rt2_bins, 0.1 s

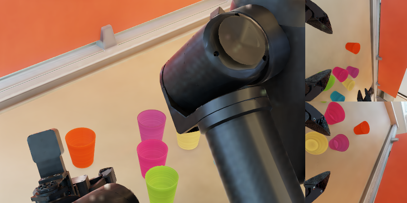R 403 -126 149, 59 47 -66, 64 -77 1, 92. L 288 273 173, 67 -57 -48, -53 -82 23, 92. Camera -371 652 878, 62 -54 -57, -65 -76 0

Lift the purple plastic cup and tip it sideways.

0 129 134 126 128 129 135 0 125 126 126 124 129 123 0
